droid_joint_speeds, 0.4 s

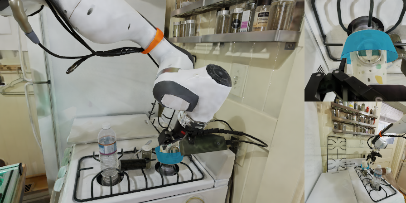R joints -30 26 14 -107 30 123 -116, 619 -81 136, 9 51 -86, -98 18 1, 86. Camera 274 -542 486, 44 84 -31, 89 -45 5

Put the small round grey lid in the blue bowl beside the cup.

[-0.02, -0.17, -0.02, 0.08, -0.02, -0.24, 0.10, 0.00]
